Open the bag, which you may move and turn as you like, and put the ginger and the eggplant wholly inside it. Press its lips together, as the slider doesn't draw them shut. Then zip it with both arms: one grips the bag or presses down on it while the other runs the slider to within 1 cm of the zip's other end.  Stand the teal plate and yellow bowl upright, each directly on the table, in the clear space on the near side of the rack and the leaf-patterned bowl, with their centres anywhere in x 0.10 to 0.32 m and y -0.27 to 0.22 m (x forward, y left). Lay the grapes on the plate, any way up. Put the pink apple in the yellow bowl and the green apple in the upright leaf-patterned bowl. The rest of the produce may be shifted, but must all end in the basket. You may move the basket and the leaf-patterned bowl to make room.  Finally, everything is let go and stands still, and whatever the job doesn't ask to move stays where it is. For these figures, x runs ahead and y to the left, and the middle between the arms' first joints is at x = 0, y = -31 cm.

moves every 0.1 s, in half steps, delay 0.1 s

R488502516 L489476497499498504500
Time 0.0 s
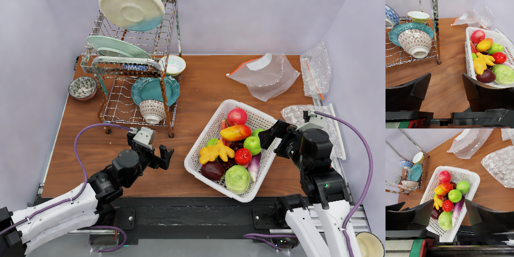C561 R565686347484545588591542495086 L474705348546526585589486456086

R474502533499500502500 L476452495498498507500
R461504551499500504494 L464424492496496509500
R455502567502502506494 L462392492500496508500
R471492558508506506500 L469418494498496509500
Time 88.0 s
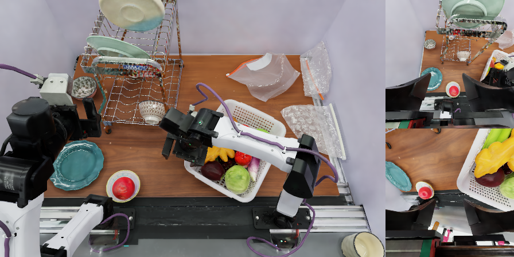C561 R493700332482596523594524476077 L429644339500542591600500500086

R622466525499566490500
R624470524499566488500
R627474521499566488500
R627474521498566486500
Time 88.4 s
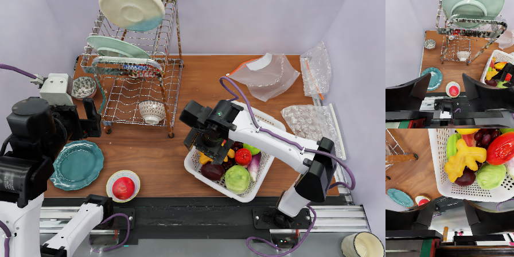C561 R514697336501598522582512445077 L429644339500542591600500500086

R627476521498564486500
R626478519499564484500
R622492517499558484500
R617500514500554485500
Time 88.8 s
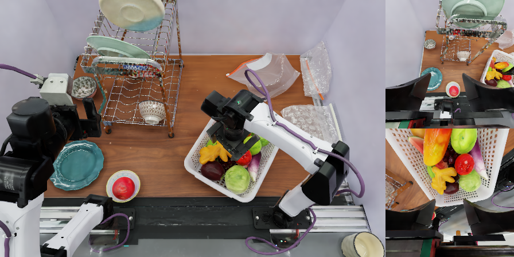C561 R532696340516598515563501422077 L429644339500542591600500500086

R589520512503542489500
R564532513507530494500
R535548513510516499500
R514556519514510504500
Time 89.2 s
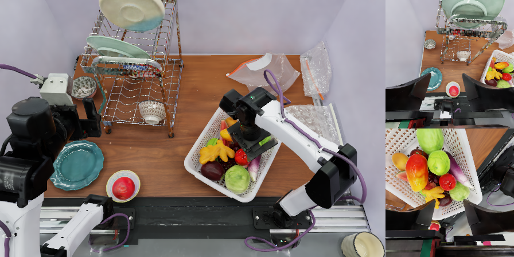C561 R545701339526596506549492413077 L429644339500542591600500500086

R499534525517506508500
R490510530520504511500
R486492531522504510500
R489488526519504509500
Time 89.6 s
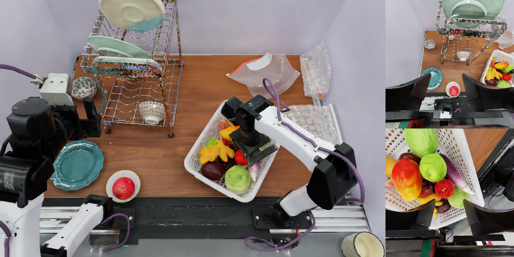C561 R547709339527596505547491412077 L429644339500542591600500500086

R494488521517504508500
R495488518514504506500
R496488516514502506500
R497494511509502504500
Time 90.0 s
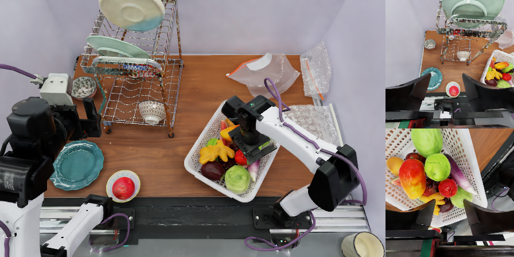C561 R546708341525596509547496412077 L429644339500542591600500500086

R498498509
R499502504
hold
hold
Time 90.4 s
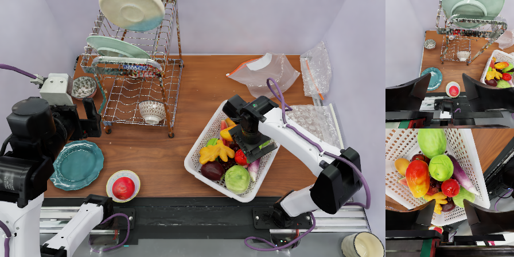C561 R546707342523596513547500412077 L429644339500542591600500500086

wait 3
R503520497
R507538494495502497500
R507548496
R505546503
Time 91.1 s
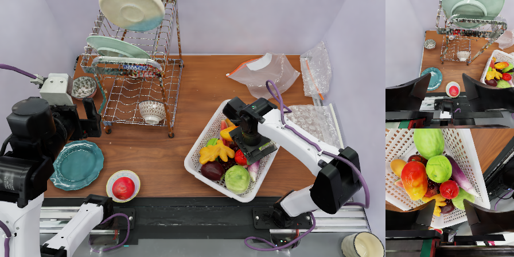C561 R547710341525596511546498411077 L429644339500542591600500500086

R501540510
R499534511
R498528509
R496518507
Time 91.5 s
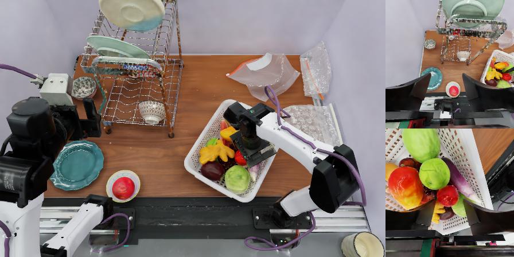C561 R548716341526596510544497410077 L429644339500542591600500500086

R498516507
R500516506
R501520504
R501518502
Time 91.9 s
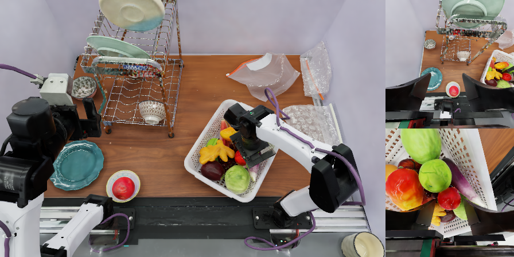C561 R548719342525596510544498410077 L429644339500542591600500500086

R499514502
R499512502
R501508502
R501506502
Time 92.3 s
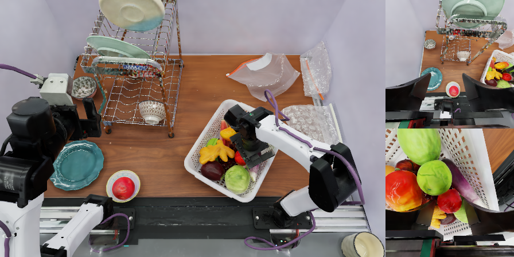C561 R548721342525596511544499410077 L429644339500542591600500500086

hold
hold
hold
hold
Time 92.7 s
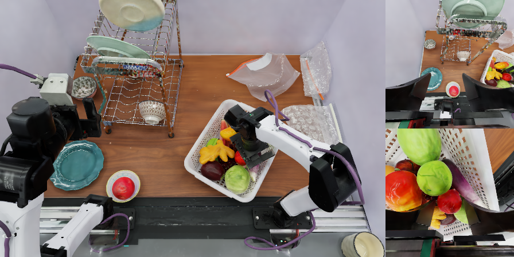C561 R548721342525596511544499410077 L429644339500542591600500500086

hold
hold
hold
R499504498
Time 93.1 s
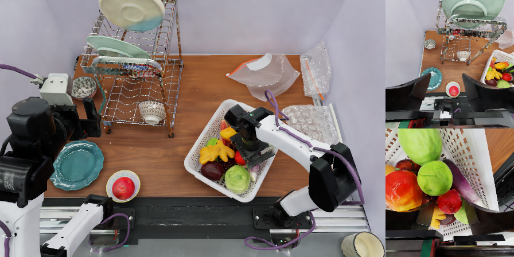C561 R548721342525596511545498411077 L429644339500542591600500500086

R499504498
R499504498
R501502498
R501502496498500501460
R501502498498500501460
R502502493498500499460
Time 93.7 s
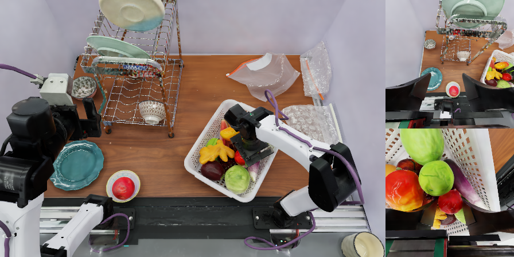C561 R548721343524596511546499411063 L429644339500542591600500500086

R499500498501500502460
R499498498501500502460
R499498498501500502460
R499496498
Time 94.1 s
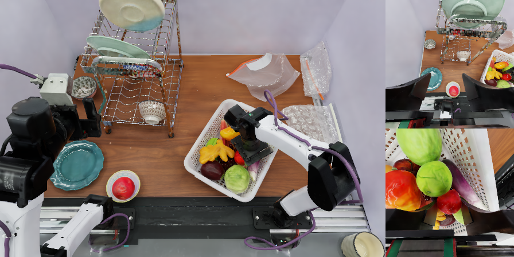C561 R548722343525596511546498411058 L429644339500542591600500500086

R499496498
R499496498
R499496498
R499496498
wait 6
R498476499
R498454499
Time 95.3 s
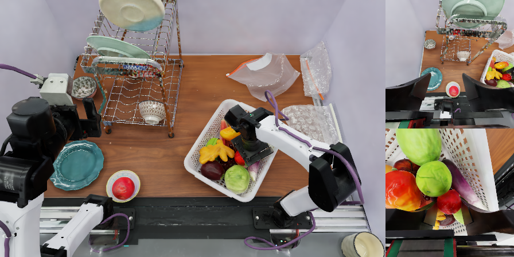C561 R549722342525596511546498411058 L429644339500542591600500500086

R497430503
R500412506
R499398519
R500390527
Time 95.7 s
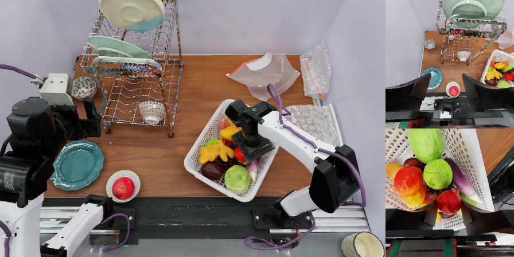C561 R548713343523597511546499411058 L429644339500542591600500500086

R499408540499490496490
R499434548498480492490
R502472549497466488490
R500486556499456488490
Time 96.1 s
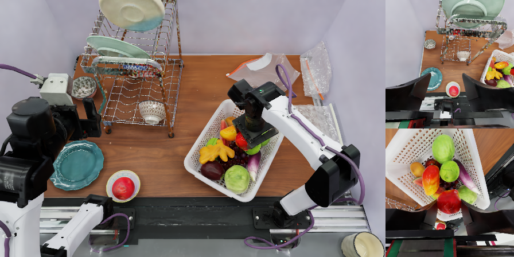C561 R546698350521597514551501414058 L429644339500542591600500500086

R497492568503448489490
R494492581508446491490
R491494590512444492490
R489496597515442494490
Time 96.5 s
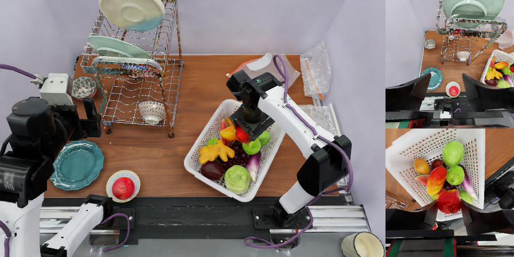C561 R546698356521597515567497426058 L429644339500542591600500500086

R486496602517442493490
R485494604517442493490
R484496603517444495490
R484498601517444495490
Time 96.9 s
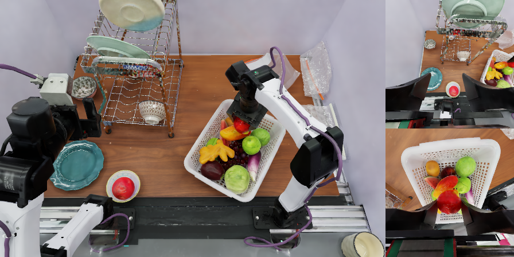C561 R545699366518596521584496445058 L429644339500542591600500500086

R484508596518450497490
R483516590516458499490
R481514578515468502490
R482518566515480502490
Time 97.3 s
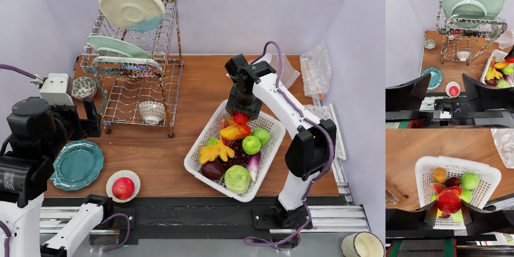C561 R545701375515595527594495465058 L429644339500542591600500500086

R481520558514488504490
R482520551514494504490
R484524544512496505490
R487528539509498504490
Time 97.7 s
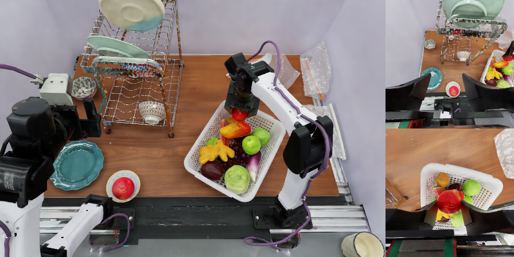C561 R544704379512595530596497471058 L429644339500542591600500500086

R488528537507500502490
R488528537507500502490
R489528534507500502490
R490524530507500502490
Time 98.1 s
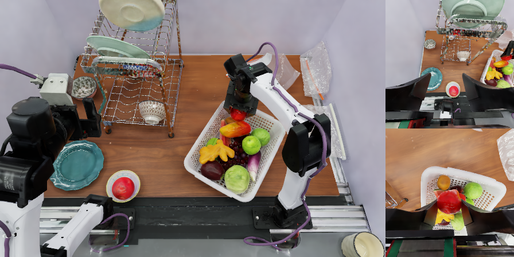C561 R544706381512594530596497471058 L429644339500542591600500500086

R491518528507500502490
R491514526505500503490
R490514524
R490514522
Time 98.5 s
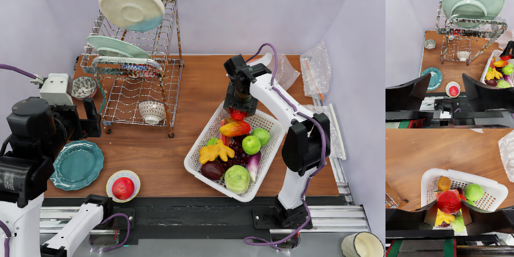C561 R544708382512594531596497471058 L429644339500542591600500500086

R490512522
R491510519
R494504514
R496500507
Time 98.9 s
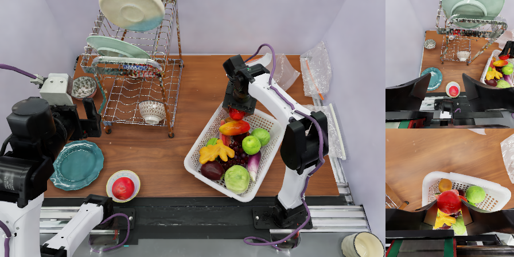C561 R543709384512594532596498471058 L429644339500542591600500500086

R497496505
R499496502
hold
hold
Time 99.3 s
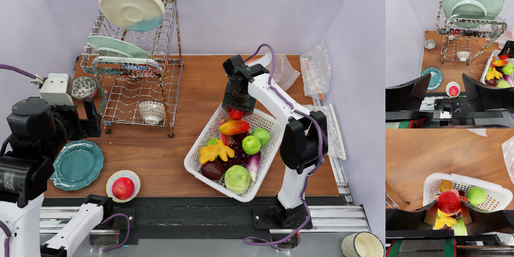C561 R543710384511594532596499471058 L429644339500542591600500500086

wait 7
R496508509
R492516517504500499490
R492518517
R493522519
R494522514
R496524514
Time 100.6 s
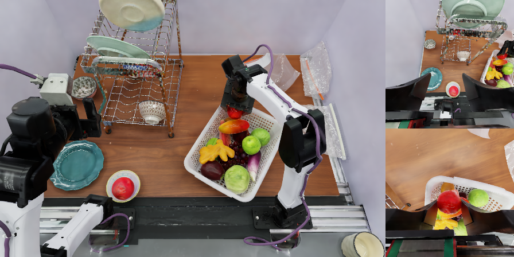C561 R542711386511594533596499471058 L429644339500542591600500500086

R496522509
R498522507
R501524502
R502524499
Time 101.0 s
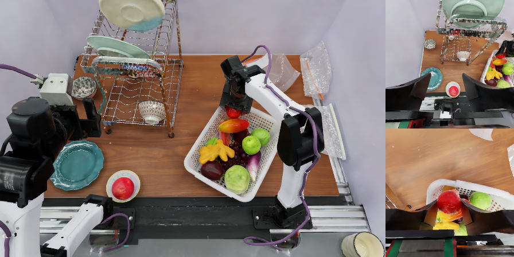C561 R541713388510593534596500471058 L429644339500542591600500500086

R501526498
R503526495
R505524494
R504522493
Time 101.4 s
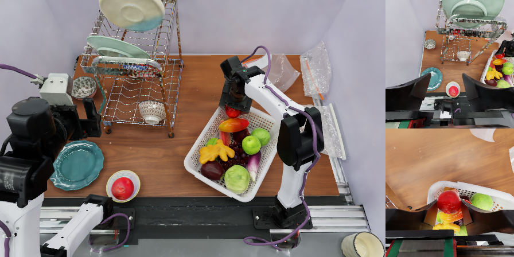C561 R541714389510593535596501471058 L429644339500542591600500500086

R504520493497498497514
R505520490497498497512
R505520490497500497511
R504514493
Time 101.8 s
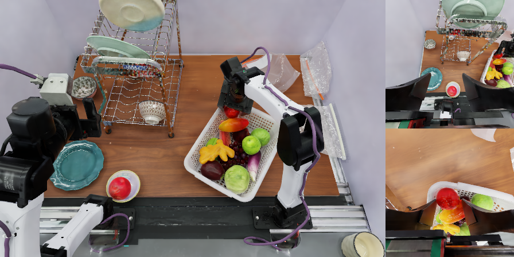C561 R541716388510593534596500471070 L429644339500542591600500500086

R501504498
hold
hold
hold
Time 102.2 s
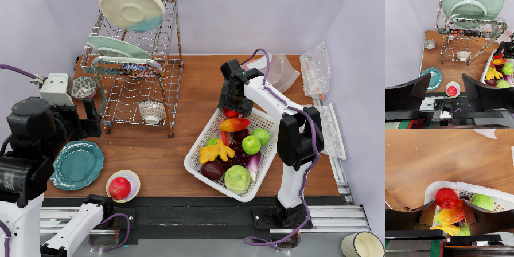C561 R541717388511593534596500471070 L429644339500542591600500500086

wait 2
R502476499 L512504499498504499500
R501452498 L524510497496510499500
R501428496 L544520495492520500500
R501408496 L554528493488524503500
R507408488502500499500 L570542490481532506500
R515414479 L585556490477538507500
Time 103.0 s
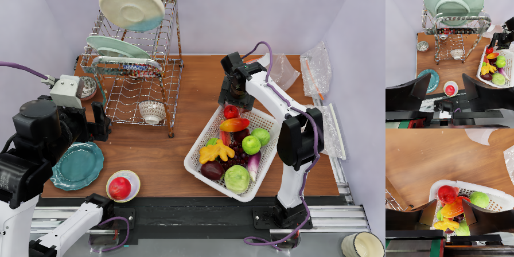C561 R541707390510593537596501471070 L439645338516543589598500482086

R533424470501498496493 L596568493472542510500
R546422466503498497493 L604574492472544510500
R563414461510496497489 L617574495474538512500
R582406459516494497493 L630574495478532509500
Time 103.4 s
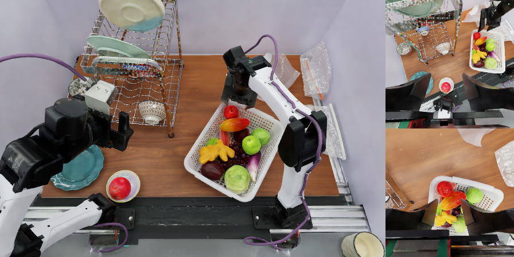C561 R544701387511593536596499472062 L453653336534554577591501459086

R604408451517494495486 L648572500483522507500
R617414443519492492490 L653570511487508504500
R626424440521492492486 L656568519490500503500
R630432439521492492492 L659566524492496502500
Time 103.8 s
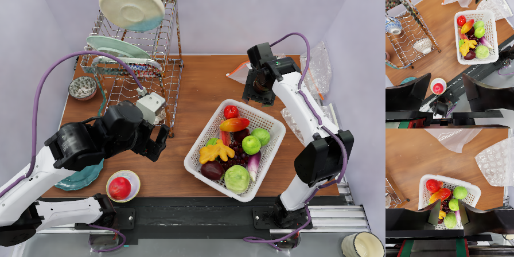C561 R559689381513589543596500472047 L476665334543566562581502442086

R633444440521498494492 L655564525494494500500
R631454443522502496500 L649556525497494497500
R631470443520504496500 L645542526498494494500
R629478443520504498500 L644528529502492491500
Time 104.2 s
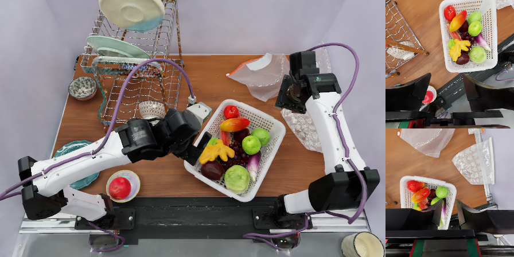C561 R586682369522584550593497464038 L503682337538574555580504440086

R609480453520500498500 L641522532503488489500
R589480463518496499500 L634526532504486491500
R561480480518490499500 L628530531504486493500
R547482490516488499500 L624530532503486495500
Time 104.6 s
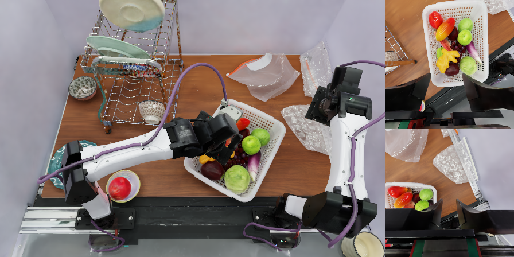C561 R605681359528581552589498455038 L524690340538575554581502441086

R523486502515488500500 L613530531503486495500
R505484509513488500500 L605528530503486495500
R489484514513486500500 L580528524503486497500
R487482514511488501500 L564524521504488499500
